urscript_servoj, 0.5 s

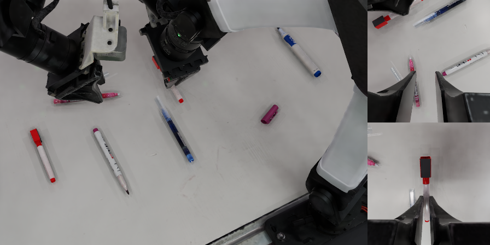R joints 21 93 57 -27 4 19, 326 -186 49, 44 9 -89, 3 -100 -8, 8. L joints -38 127 109 -57 40 75, 330 -59 98, -23 -64 -73, -89 45 -11, 29. Camera -116 13 703, 46 -23 -86, -45 -89 0
servoj([0.3602, 1.6275, 0.9877, -0.4711, 0.0777, 0.3315]) # right
rq_move(230) # right
servoj([-0.6645, 2.2153, 1.9100, -0.9932, 0.6994, 1.3145]) # left
rq_move(170) # left

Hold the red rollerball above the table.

servoj([0.3676, 1.6497, 0.9252, -0.4868, 0.1277, 0.3449]) # right
rq_move(255) # right
servoj([-0.6074, 2.3285, 2.0222, -1.0618, 0.6726, 1.2492]) # left
rq_move(168) # left
